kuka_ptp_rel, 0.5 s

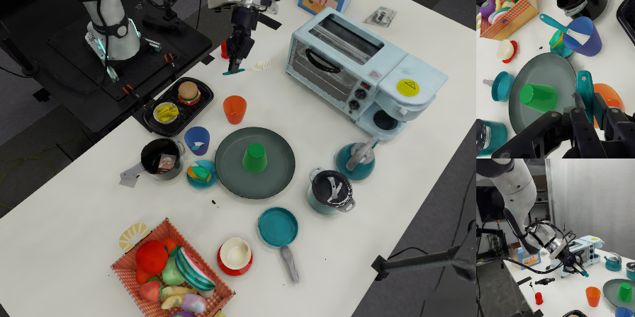R joints -1 9 32 -133 -64 112 10, 494 83 196, 32 -72 -62, -77 18 -61, 17. Camera 926 -401 880, -29 35 -89, 76 66 1

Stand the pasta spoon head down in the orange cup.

PTP_REL {A1 2.20, A2 3.85, A3 -1.39, A4 0.68, A5 -9.28, A6 -9.13, A7 -10.93}
GRIP(0.3)
